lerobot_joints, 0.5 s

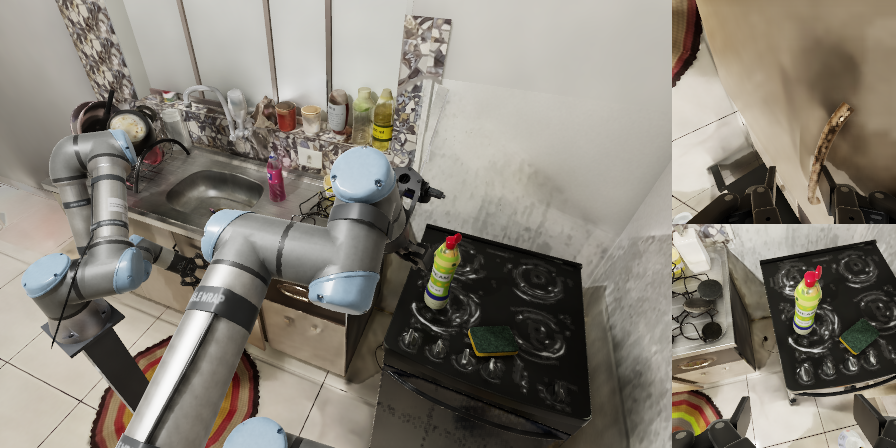R joints -71 -52 -112 -78 82 16, 369 -416 1098, 49 1 -87, 1 -100 -1, 87. L joints -38 -158 -141 20 45 -31, 427 378 454, 50 -52 -70, 84 10 53, 41. Camera -116 -616 1628, 62 43 -66, 57 -82 0
{"right_j1.pos": -71.5, "right_j2.pos": -52.4, "right_j3.pos": -111.7, "right_j4.pos": -77.7, "right_j5.pos": 82.0, "right_j6.pos": 16.0, "right_grip.pos": 100, "left_j1.pos": -38.4, "left_j2.pos": -158.2, "left_j3.pos": -140.5, "left_j4.pos": 20.3, "left_j5.pos": 44.6, "left_j6.pos": -31.4, "left_grip.pos": 46}

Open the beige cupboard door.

{"right_j1.pos": -71.5, "right_j2.pos": -52.4, "right_j3.pos": -111.7, "right_j4.pos": -77.7, "right_j5.pos": 82.0, "right_j6.pos": 16.0, "right_grip.pos": 100, "left_j1.pos": -34.2, "left_j2.pos": -151.8, "left_j3.pos": -140.9, "left_j4.pos": -0.1, "left_j5.pos": 48.9, "left_j6.pos": -10.4, "left_grip.pos": 46}
